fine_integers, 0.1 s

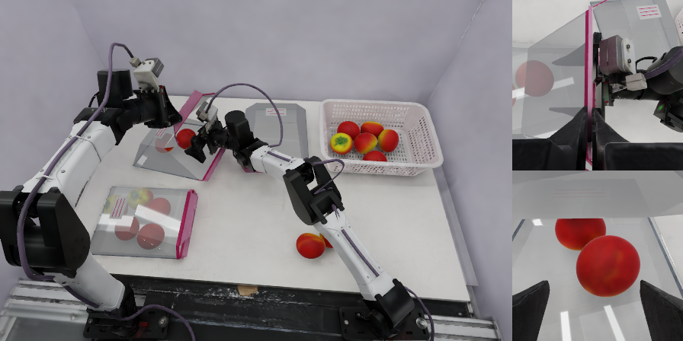R 525 197 73, 36 92 -15, 93 -36 0, 87. L 465 202 242, 74 -45 -50, -34 -89 31, 3. Camera -129 -27 838, 57 3 -82, 1 -100 -3
52454,19697,7261,-16058,-10961,-13785,8745,46508,20241,24203,23823,-2192,12409,329

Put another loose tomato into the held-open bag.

52189,18744,8194,-16272,-11092,-13658,8732,46512,20254,24197,23830,-2189,12412,0
